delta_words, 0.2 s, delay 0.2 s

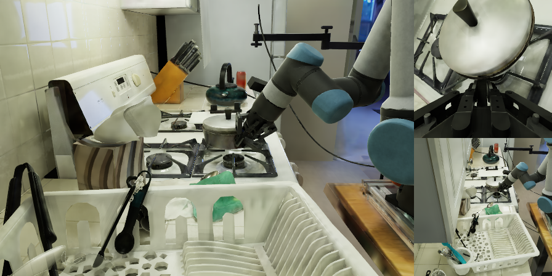R 100 296 878, -46 83 31, 87 35 35, 15. Camera 365, 0 31 95, 100 0 0

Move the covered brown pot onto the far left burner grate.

R up 15 away 1 tipaway 0 close 15
